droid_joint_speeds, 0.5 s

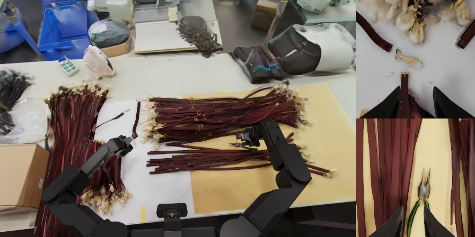R joints -71 51 78 -56 1 78 -12, 488 -394 111, 5 34 -94, 100 6 7, 25. L joints 54 -51 -67 89 51 -18 -55, 500 259 106, 40 -19 -89, -80 -56 -24, 39. Camera 20 -29 1245, 49 0 -87, -3 -100 -2

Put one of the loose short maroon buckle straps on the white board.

[0.00, 0.12, 0.17, -0.07, 0.25, -0.07, -0.34, 0.74, -0.12, -0.24, 0.02, 0.06, 0.01, 0.01, 0.13, 0.60]
